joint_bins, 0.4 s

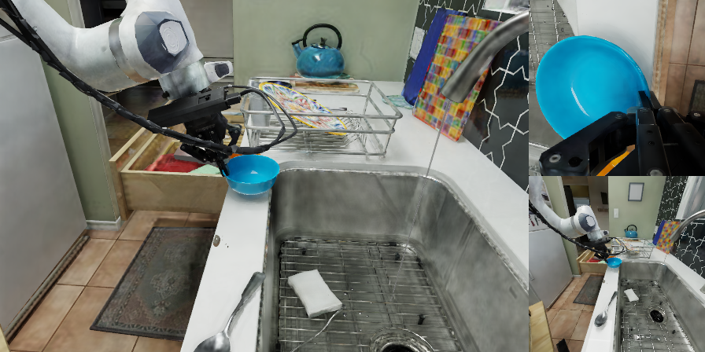R joints 3 3 11 -127 -26 138 -11, 575 96 51, 24 -23 -94, -65 69 -33, 4. Camera 185 -422 394, 61 63 -48, 73 -69 2

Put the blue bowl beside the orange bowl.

129 131 128 131 127 128 130 1
